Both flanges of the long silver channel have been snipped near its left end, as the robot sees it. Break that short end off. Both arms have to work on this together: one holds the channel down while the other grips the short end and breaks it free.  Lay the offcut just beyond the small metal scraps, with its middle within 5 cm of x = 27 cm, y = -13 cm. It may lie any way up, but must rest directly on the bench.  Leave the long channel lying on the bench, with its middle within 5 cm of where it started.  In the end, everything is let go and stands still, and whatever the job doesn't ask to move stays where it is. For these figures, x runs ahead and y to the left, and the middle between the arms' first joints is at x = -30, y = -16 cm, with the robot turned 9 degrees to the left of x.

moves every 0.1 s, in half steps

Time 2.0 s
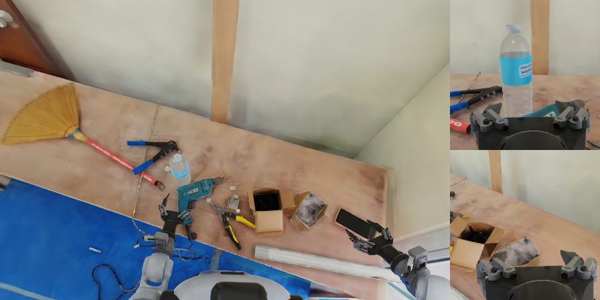C562 R621745305471559575594502534090e611713165 L459777344517526595598500483090e434757182

R488514502498494496500e511492505
R458550505488474483500e537470522
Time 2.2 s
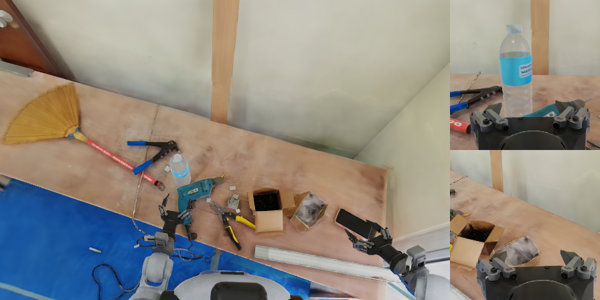C562 R619747305470562573593500538090e613711167 L459777344517526595598500483090e434757182

R413598501476450471500e568442546
R376632479469428464500e588426572
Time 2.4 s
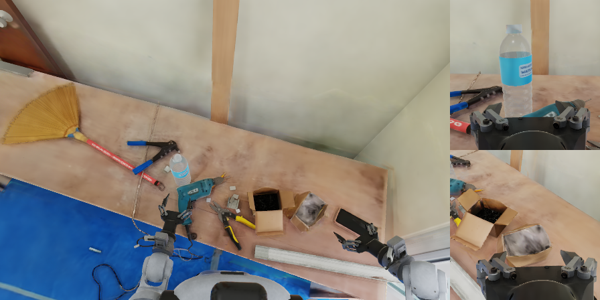C562 R610759305465572560582492557090e621705172 L459777344517526595598500483090e434757182

R360652445465412464500e590424591
R360650413466408470500e586432606
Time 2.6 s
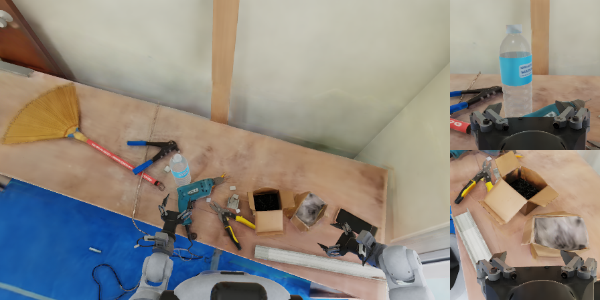C562 R596774299460583538558491581090e630698182 L459777344517526595598500483090e434757182

R378630393469412480500e568446606
R404596395476428487500e550464590
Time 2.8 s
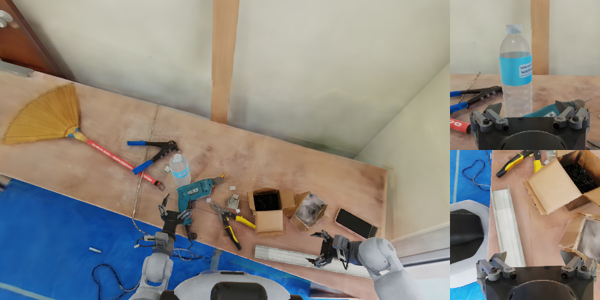C562 R585787288458589517530496595090e637693192 L459777344517526595598500483090e434757182

R444556426485456494500e527482557
R473522465492482499500e511494523
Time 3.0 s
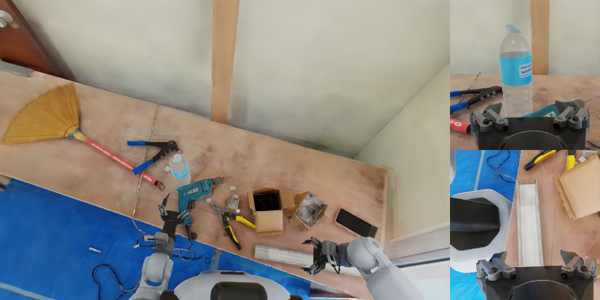C562 R580791282458590508518500598090e639691197 L459777344517526595598500483090e434757182

R495506491
hold
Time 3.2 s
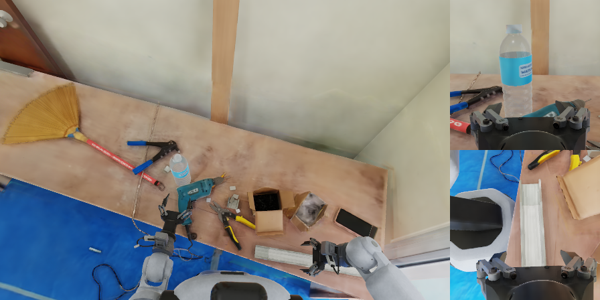C562 R580792281458591507517501598090e639691198 L459777344517526595598500483090e434757182

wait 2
L516500486497510504500
L531498474495520507500
